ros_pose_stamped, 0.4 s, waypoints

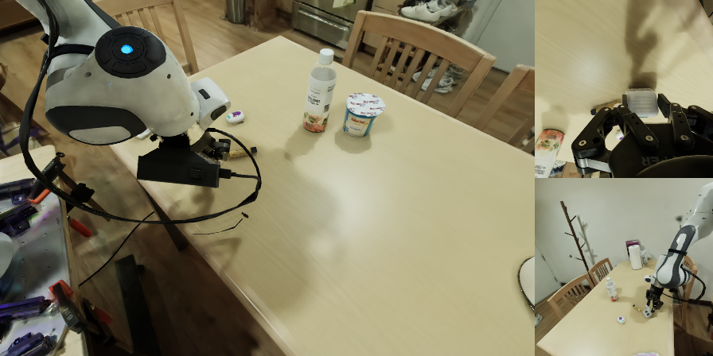R 454 19 47, 22 31 -92, -81 58 0, 52. Camera 359 -421 516, 31 54 -78, 87 -50 0
pose: {position: {x: 0.4544, y: 0.0190, z: 0.0471}, orientation: {x: -0.448, y: 0.873, z: 0.089, w: 0.172}}
gripper: {position: 0.0520}

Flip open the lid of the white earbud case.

pose: {position: {x: 0.4544, y: 0.0140, z: 0.0411}, orientation: {x: -0.423, y: 0.818, z: 0.180, w: 0.344}}
gripper: {position: 0.0419}
